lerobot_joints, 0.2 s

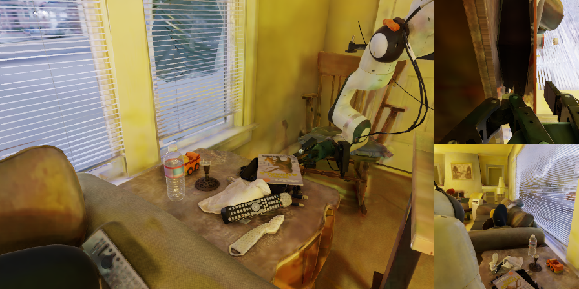R joints -44 91 -7 -70 79 85 -72, 491 -191 49, 54 84 -10, 6 8 100, 32. Camera 203 788 544, 52 -75 -40, -83 -56 -1
{"j1.pos": -44.5, "j2.pos": 90.9, "j3.pos": -7.5, "j4.pos": -70.3, "j5.pos": 79.1, "j6.pos": 85.2, "j7.pos": -71.8, "grip.pos": 37}

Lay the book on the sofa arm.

{"j1.pos": -44.0, "j2.pos": 89.6, "j3.pos": -6.1, "j4.pos": -72.8, "j5.pos": 79.6, "j6.pos": 87.4, "j7.pos": -72.6, "grip.pos": 36}
